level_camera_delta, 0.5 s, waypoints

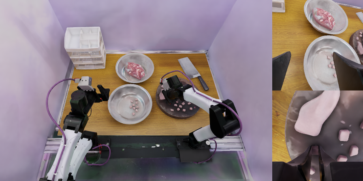R 215 910 439, -21 91 35, 86 0 52, 13. L -195 717 417, 24 25 94, 94 -30 -16, 86. Camera 965, 0 87 50, 100 0 0

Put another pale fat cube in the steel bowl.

R479457496500500500487 L500500500500500500500
